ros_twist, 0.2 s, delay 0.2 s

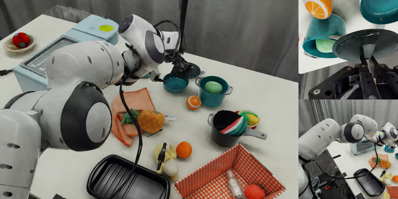R 897 -167 144, 47 -54 -70, 75 66 -1, 11. Camera 60 -260 790, 67 20 -71, 28 -96 0

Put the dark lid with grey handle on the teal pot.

twist: {linear: {x: -0.004, y: -0.123, z: 0.005}, angular: {x: -0.01, y: 0.00, z: 0.07}}
gripper: {position: 0.000}
